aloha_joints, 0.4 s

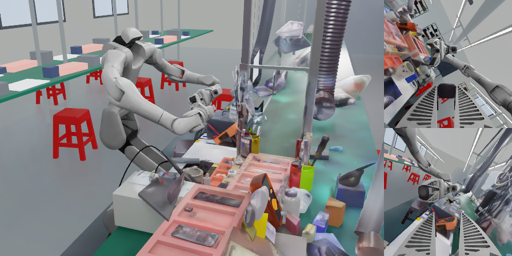R joints 4 -64 -105 -84 62 52 62, 434 -38 309, -12 98 -16, 88 18 44, 54. L joints 72 61 9 -107 -91 57 -56, 339 39 309, -3 -100 4, -46 5 89, 39. Camera 964 -1731 859, -32 88 -34, 94 34 0
[1.248, 1.061, 0.156, -1.869, -1.584, 0.990, -0.981, 0.33, 0.066, -1.123, -1.833, -1.467, 1.077, 0.900, 1.074, 0.45]

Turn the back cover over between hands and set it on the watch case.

[0.933, 1.056, 0.388, -1.998, -1.199, 1.050, -1.049, 0.24, -0.008, -0.991, -1.722, -1.122, 1.146, 0.843, 1.172, 0.46]
